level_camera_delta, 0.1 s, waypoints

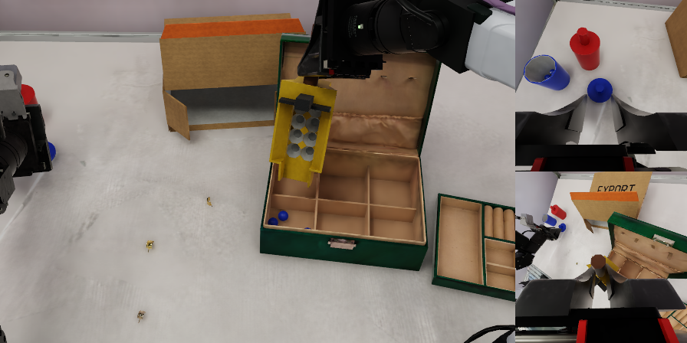R 71 446 591, -52 55 66, 86 32 40, 18. L -361 650 641, -12 41 90, 99 0 13, 46. Camera 699, 1 74 67, 100 -1 0

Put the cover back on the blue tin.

R500500500499500500488 L498495528507499501501
